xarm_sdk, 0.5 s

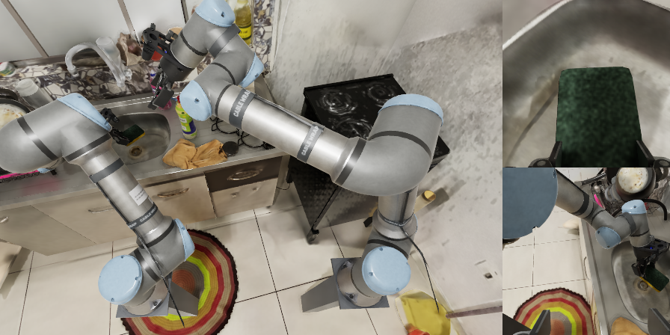R 444 281 495, -4 67 -74, 100 6 0, 88. L 676 582 13, 36 -34 -87, -69 -72 -1, 65. Camera -128 30 1039, 52 -3 -85, -3 -100 2
right.set_servo_cartesian([444.4, 280.8, 494.5, -179.7, -42.0, 93.4])
right.set_gripper_position(850)
left.set_servo_cartesian([676.2, 581.6, 12.5, -179.5, -30.0, -44.1])
left.set_gripper_position(635)

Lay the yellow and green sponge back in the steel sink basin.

right.set_servo_cartesian([444.4, 280.8, 494.3, -179.7, -42.0, 93.4])
left.set_servo_cartesian([670.4, 586.1, -102.2, -180.1, -31.8, -32.9])
left.set_gripper_position(248)
